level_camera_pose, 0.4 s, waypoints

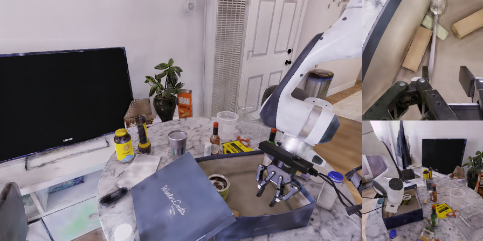R 267 510 436, -42 86 -28, -55 0 84, 44. Camera 583, -1 44 90, 100 2 0
R567628359458586472445500584044

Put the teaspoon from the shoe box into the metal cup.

R565643358458587473446500584044
